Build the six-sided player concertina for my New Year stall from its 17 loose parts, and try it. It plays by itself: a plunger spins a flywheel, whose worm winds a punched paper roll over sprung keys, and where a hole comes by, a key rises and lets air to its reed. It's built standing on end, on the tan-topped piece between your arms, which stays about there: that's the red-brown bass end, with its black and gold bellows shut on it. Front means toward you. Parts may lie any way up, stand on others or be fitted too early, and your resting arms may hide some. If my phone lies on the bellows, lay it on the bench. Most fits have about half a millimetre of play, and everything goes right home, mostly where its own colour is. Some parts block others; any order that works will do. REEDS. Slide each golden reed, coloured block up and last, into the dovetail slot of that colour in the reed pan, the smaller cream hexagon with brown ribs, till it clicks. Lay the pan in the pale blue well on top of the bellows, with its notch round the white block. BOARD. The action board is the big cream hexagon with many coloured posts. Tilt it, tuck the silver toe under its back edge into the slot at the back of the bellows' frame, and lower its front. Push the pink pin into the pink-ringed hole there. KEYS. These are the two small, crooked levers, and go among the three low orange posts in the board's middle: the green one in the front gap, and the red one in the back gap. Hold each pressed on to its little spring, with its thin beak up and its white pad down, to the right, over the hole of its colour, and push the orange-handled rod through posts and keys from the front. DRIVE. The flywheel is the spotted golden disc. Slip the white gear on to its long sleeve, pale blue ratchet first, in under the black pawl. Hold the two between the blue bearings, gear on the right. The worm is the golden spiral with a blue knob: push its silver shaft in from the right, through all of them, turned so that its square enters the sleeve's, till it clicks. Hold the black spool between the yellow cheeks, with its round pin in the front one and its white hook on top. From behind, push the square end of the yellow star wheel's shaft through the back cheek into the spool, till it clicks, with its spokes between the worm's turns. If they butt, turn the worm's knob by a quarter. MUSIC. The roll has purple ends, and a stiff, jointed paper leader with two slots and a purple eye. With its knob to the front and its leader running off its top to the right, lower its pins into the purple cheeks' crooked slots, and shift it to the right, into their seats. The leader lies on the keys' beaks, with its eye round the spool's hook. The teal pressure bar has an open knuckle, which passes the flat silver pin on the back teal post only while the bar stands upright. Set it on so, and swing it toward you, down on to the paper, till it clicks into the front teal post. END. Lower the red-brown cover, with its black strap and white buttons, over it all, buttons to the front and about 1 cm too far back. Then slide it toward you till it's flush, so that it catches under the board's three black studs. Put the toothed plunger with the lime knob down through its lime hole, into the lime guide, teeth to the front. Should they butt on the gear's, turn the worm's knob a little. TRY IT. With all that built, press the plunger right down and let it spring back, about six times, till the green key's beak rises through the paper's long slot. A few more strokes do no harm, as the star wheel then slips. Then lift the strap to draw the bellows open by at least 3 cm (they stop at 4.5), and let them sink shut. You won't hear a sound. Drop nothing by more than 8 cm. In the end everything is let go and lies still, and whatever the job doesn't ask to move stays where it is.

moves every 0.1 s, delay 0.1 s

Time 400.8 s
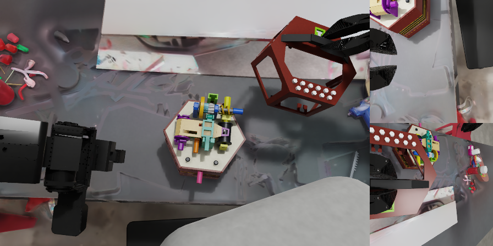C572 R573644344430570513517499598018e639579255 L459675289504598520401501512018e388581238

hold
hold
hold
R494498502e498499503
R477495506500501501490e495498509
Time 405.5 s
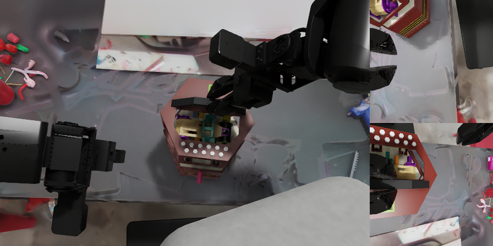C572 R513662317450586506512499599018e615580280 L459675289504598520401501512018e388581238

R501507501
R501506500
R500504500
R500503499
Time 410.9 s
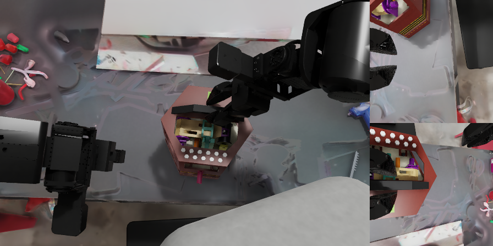C572 R513667314450587505511500599030e615583280 L459675289504598520401501512018e388581238

R507485499
R506485499
R506486499
R503491499
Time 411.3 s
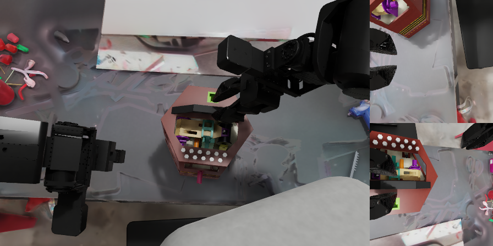C572 R516662314450587505511500599030e618580278 L459675289504598520401501512018e388581238

R501496500
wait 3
Re500499500
R499499500502498500500e500498500
R499499500504494499500e500497500
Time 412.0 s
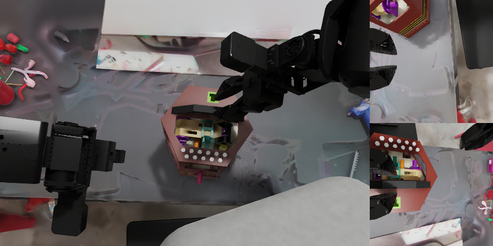C572 R517660314450587506510499599030e619579278 L459675289504598520401501512018e388581238

R500499500505490498500e500495500
R499498500507487498500e501493499
R500499497508485498500e501492498
R502500493508482496500e502491498
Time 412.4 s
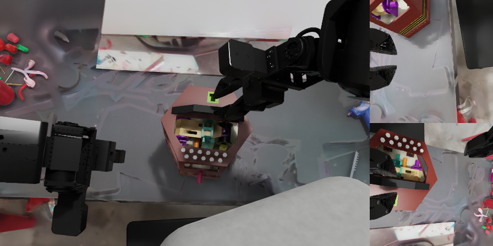C572 R516659314451587505495491599030e619577277 L459675289504598520401501512018e388581238

R507501491508479494500e502490498
R509501488508477493500e502490497
R514504485508477491500e502489497
R519505483508476488500e502489497
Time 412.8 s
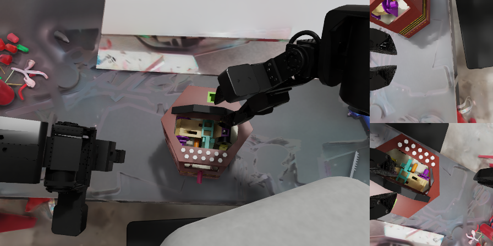C572 R519659310457590502464481592030e620573276 L459675289504598520401501512018e388581238

R525506483507475486500e502489497
R529507485507475485500e502490496
R533507487507477484500e503490496
R535506489507478483500e502490496
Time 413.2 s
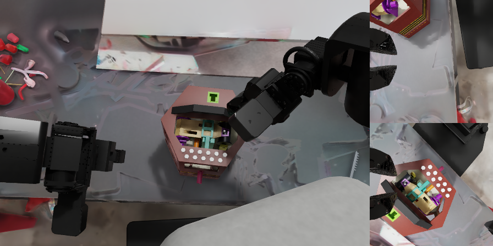C572 R530661305475597500431482571030e621569275 L459675289504598520401501512018e388581238

R536504492506480483500e502491496
R535503495506483484500e502492496
R531501498506486486500e502493496
R526500498504488488500e501495497
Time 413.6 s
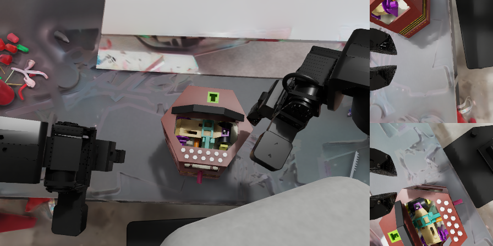C572 R544663303497600506413494548030e621566273 L459675289504598520401501512018e388581238

R520499499503492491500e501496498
R512500500502495494500e500498499
R505500500501498497500e500499500
hold
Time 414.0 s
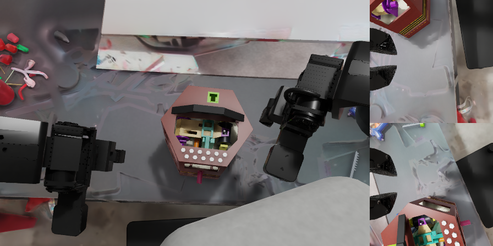C572 R551662303507599511408502540030e622564273 L459675289504598520401501512018e388581238

hold
hold
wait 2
R503503502500499501500e503502497
R510510509502500503500e511508491
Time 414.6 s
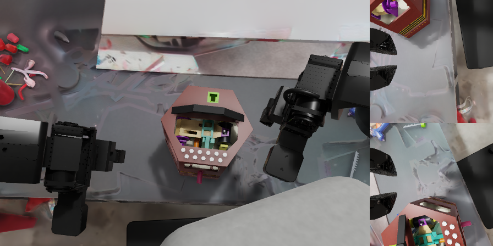C572 R551662303508599511408503539030e623565272 L459675289504598520401501512018e388581238

R524519519505502504500e522517482
R539530521505503505500e529524472
R555540516505504504500e533528462
R570550505504504502500e534530453
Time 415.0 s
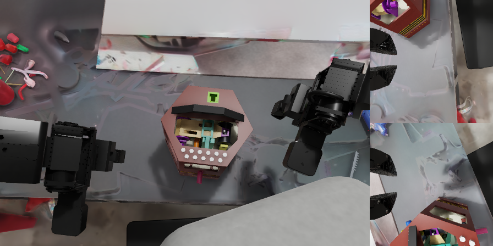C572 R561671311501598519408494538030e631572264 L459675289504598520401501512018e388581238

R579559486501503500500e531530446
R585564466498502498500e526528441
R583564447496501496500e520523440
R575559434493501496500e514518443
